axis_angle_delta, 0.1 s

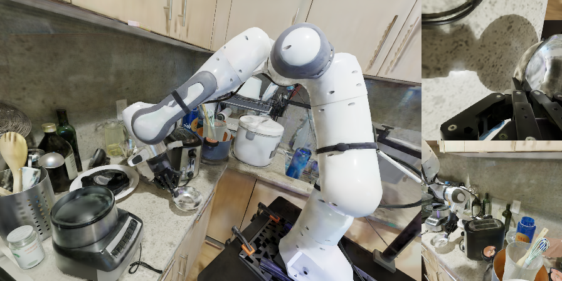R 420 217 57, -46 -25 -85, -75 -40 52, 4. Camera 31 523 523, 59 -69 -42, -70 -69 16

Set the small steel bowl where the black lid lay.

position: -0.2 0.0 -0.2; rotation: 0.21 0.78 -0.59 0.7; gripper: 0.0
